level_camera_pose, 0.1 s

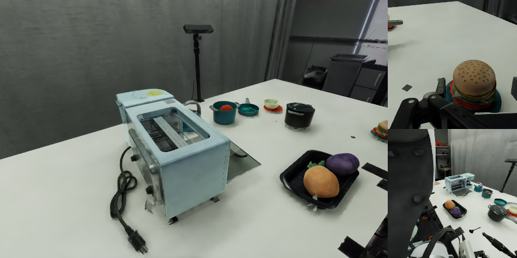R 783 386 620, -16 30 94, 99 -1 17, 81. Camera 457, -1 52 86, 100 3 0
R696597405484530594599499517081

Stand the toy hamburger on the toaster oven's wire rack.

R695602412483529594598500518081
